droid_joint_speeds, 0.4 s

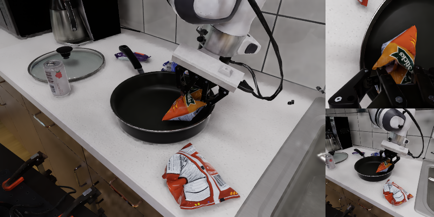R joints -21 18 -7 -120 19 128 -50, 494 -210 62, -4 26 -96, -12 96 27, 37. Camera 37 -425 423, 67 44 -60, 55 -83 0

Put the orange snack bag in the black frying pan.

[0.00, 0.04, 0.00, -0.01, 0.03, 0.05, -0.03, 0.57]
